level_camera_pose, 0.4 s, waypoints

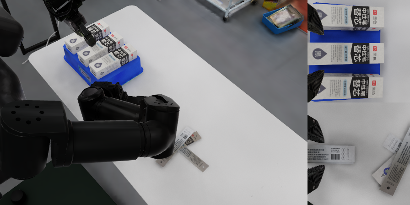R -93 1044 630, 20 98 -4, -20 0 -98, 45. L -255 902 965, 19 97 17, 67 0 -74, 69. Camera 1064, 0 80 60, 100 -1 0
R477761408520598496480500402045 L436726491519597517567500426069

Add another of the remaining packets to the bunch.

R478755407520598497484500401046
